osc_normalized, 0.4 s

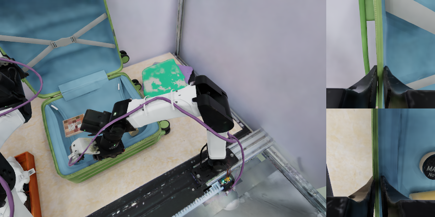R 205 45 118, 6 46 -89, 100 -2 6, 8. L 637 240 332, 96 -2 26, -2 -100 1, 7. Camera -114 3 753, 52 -29 -80, -49 -87 0

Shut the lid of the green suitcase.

[-0.125, 0.155, 0.003, -0.003, -0.001, -0.065, 1.00, -0.245, 0.031, -0.011, -0.006, -0.117, -0.066, 1.00]
